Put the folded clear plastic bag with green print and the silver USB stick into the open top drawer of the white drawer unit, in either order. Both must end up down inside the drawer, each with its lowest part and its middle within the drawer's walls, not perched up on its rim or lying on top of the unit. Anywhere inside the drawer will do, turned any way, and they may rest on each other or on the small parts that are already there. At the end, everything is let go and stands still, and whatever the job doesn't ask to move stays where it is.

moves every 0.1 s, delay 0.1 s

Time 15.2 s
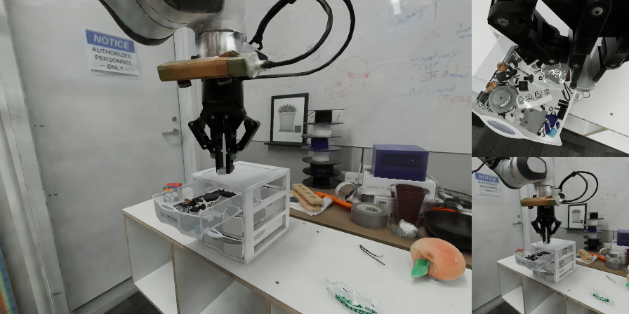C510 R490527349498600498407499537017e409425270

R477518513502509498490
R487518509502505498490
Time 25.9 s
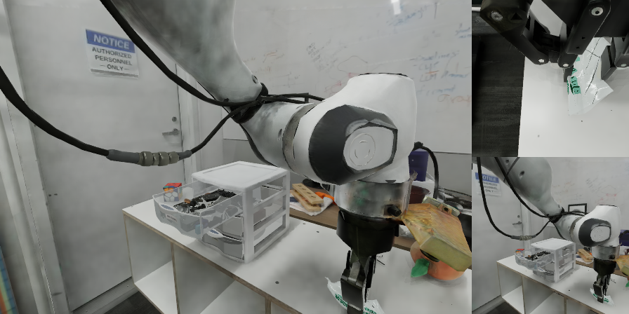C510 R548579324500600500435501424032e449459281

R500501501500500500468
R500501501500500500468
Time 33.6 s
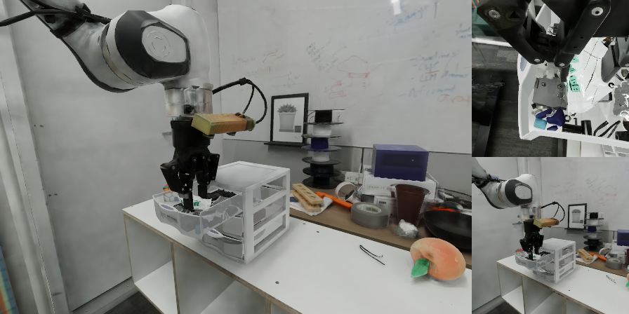C510 R479545354500600499444499417042e410426272

R495502497
R495502497
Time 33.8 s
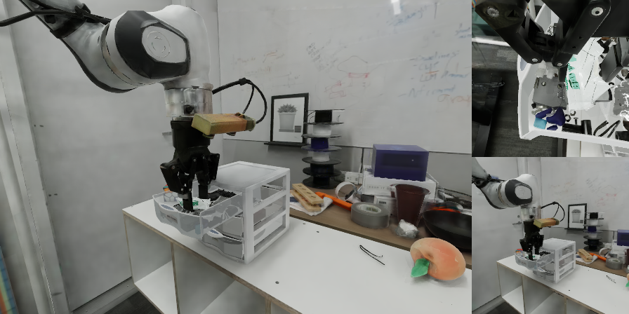C510 R479545354500600499444499417042e410426272

R495501497
R496499498
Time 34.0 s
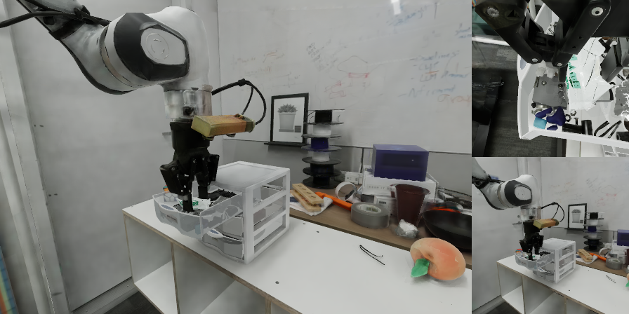C510 R478546354500600499445500417042e410426272

R497497498
R498496498
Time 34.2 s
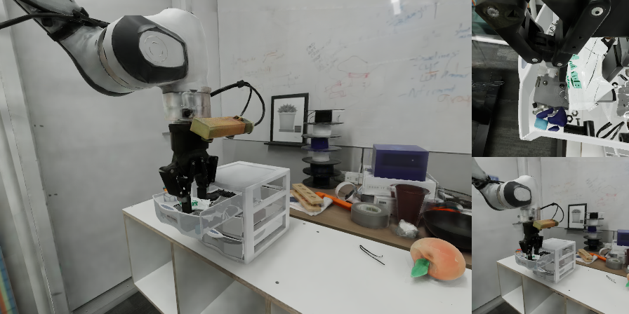C510 R478547354500600499445500416042e410425272

R498496498
R499497499
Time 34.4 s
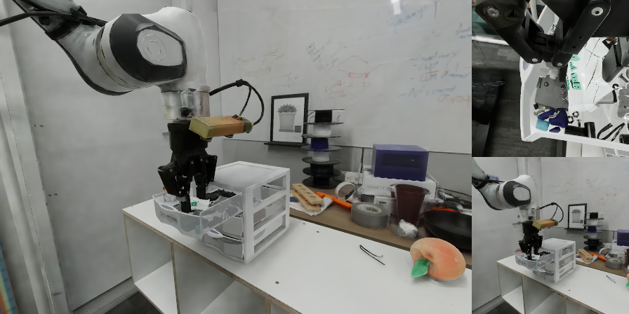C510 R477546353501600500445500416042e410425271

hold
hold
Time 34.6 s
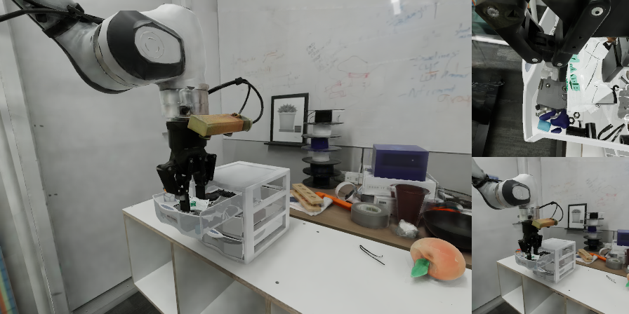C510 R477545353501600500445500416042e409425271

hold
hold
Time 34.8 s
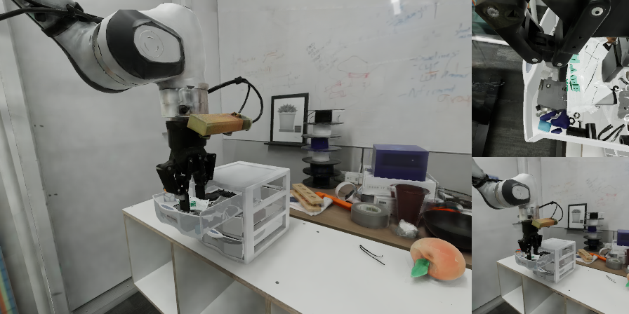C510 R477545353501600500445500416042e409425271

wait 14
R501492501
R501484501
R501471501
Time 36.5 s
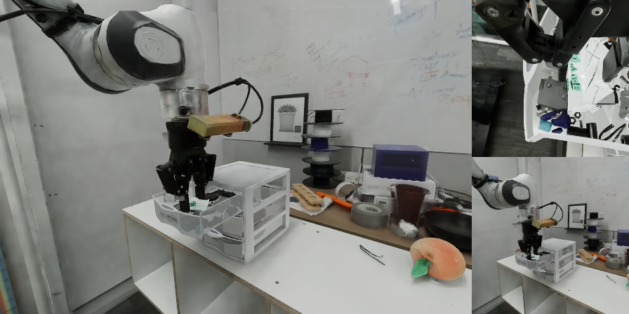C510 R477545353501600500445500416042e409425271

R499460499
R498451498
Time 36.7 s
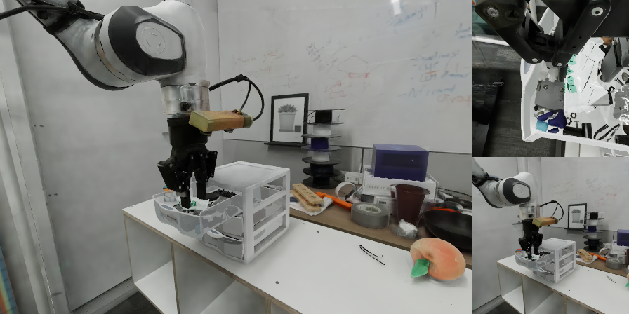C510 R478543354501600500445500416042e409425270

R497447497
R497452496
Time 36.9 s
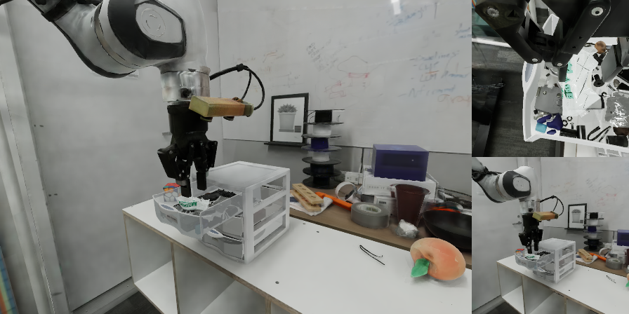C510 R478535354501600500445500416042e407423268

R497459496
R497473496
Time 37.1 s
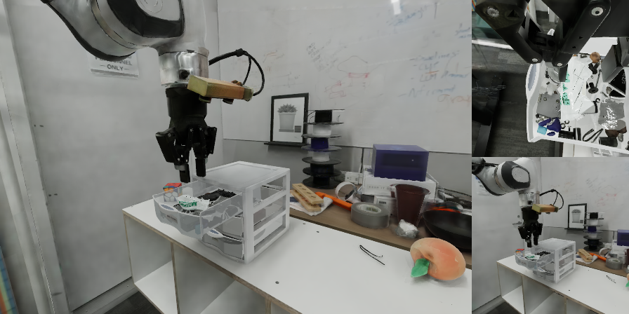C510 R478530354501600500445501416042e406423267

R497485497
R497493497
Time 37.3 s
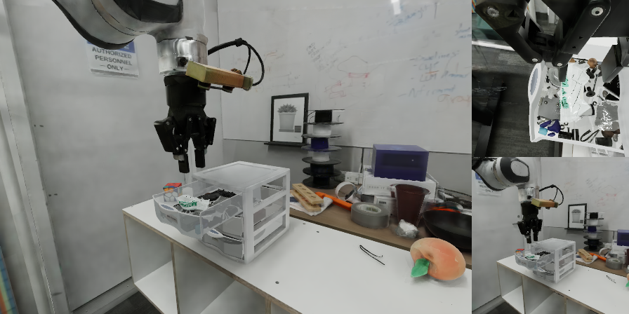C510 R478525354501600500445501416042e405422265

R497496497
R497496498
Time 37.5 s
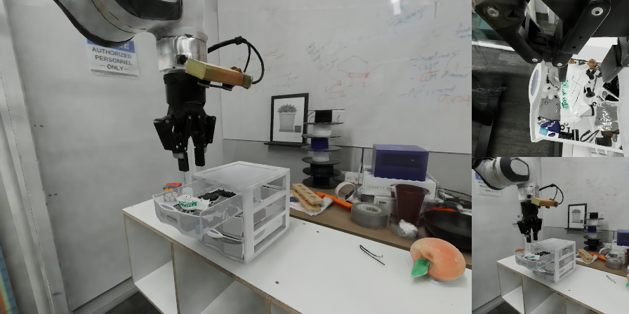C510 R478525354501600500445501416042e405422265

R497496498
R498496498
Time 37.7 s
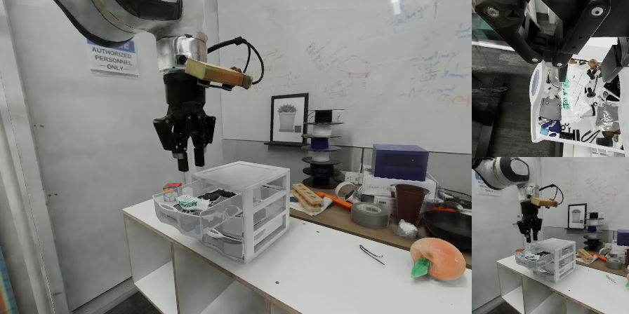C510 R478525353501600500445500416042e405422265

R498496499
R499496499
